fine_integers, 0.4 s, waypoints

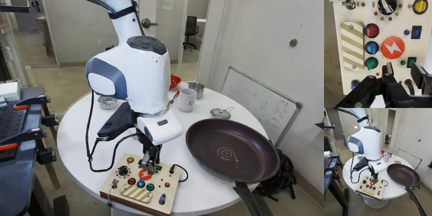R 480 -272 69, 11 3 -99, 66 75 10, 33. Camera 322 -597 474, 40 76 -51, 90 -42 7
47988,-27183,6861,10807,28521,1075,3316

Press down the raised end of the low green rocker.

50842,-25760,5734,10772,28112,-725,0
